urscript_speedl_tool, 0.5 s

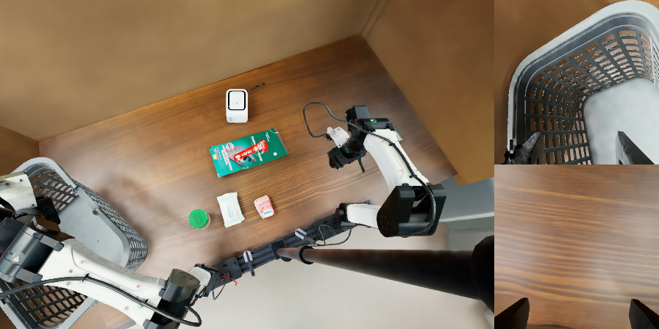R 338 828 295, 1 100 0, 88 0 47, 70. L -513 555 74, -72 61 33, 68 53 50, 45. Camera 936, 0 95 32, 100 0 0

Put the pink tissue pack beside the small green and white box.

speedl(in_tool([-0.029, -0.265, 0.005, 0.01, 0.01, -0.01]), a=5) # right
rq_move(60) # right
speedl(in_tool([0.000, 0.000, 0.000, 0.00, 0.00, 0.00]), a=5) # left
rq_move(141) # left
